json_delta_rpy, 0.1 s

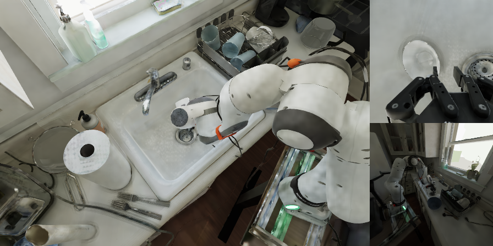R 552 -86 -88, 5 -52 -85, -13 84 -53, 32. Camera 335 373 835, 24 -39 -89, -84 -55 1

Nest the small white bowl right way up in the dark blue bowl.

{"arm": {"position": {"x": 0.4, "y": -2.1, "z": -3.3}, "grip": 0.37}}
